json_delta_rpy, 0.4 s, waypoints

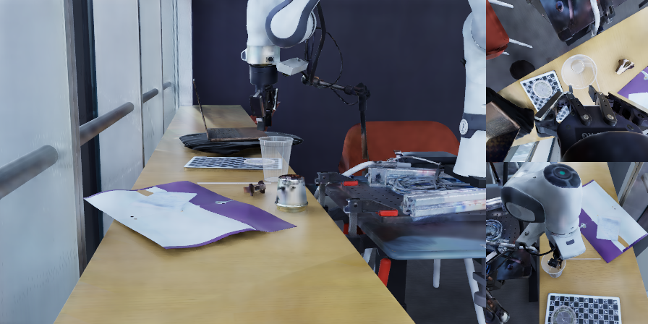R 490 -268 154, -3 -10 -99, 45 89 -11, 44. Camera 625 1153 323, -5 -98 -19, -100 5 0

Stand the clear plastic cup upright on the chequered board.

{"arm": {"position": {"x": -10.7, "y": 50.5, "z": 11.3}, "rotation": {"roll": -0.9, "pitch": 1.8, "yaw": -2.2}, "grip": 0.44}}
